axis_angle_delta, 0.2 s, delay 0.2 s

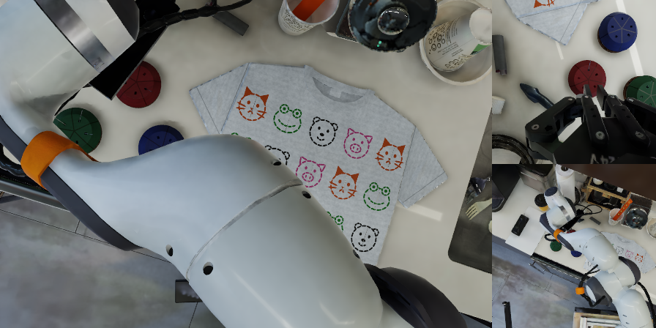R 588 372 259, -19 -25 -95, -80 60 0, 17. Camera 439 300 1010, 1 -15 -99, 1 -99 15

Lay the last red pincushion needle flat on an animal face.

position: -2.0 -2.7 -2.2; rotation: 0.82 -0.34 -0.45 0.6; gripper: 1.7
